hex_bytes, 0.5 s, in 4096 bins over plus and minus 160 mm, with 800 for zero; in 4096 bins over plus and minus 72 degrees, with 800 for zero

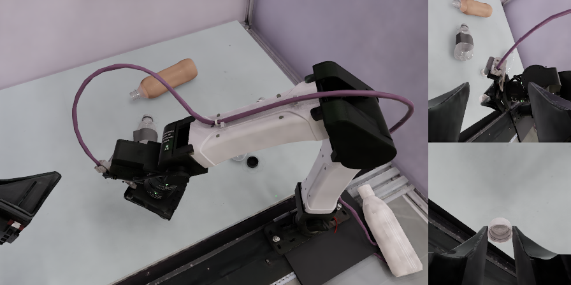R -107 626 255, -35 93 10, 34 3 94, 29. L -271 426 208, 22 15 97, 64 -77 -2, 74. Camera 700, 0 83 56, 100 0 0

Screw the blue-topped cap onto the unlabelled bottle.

8F29465ECA62663C6FFFF77184D8EE7A77C97E7254
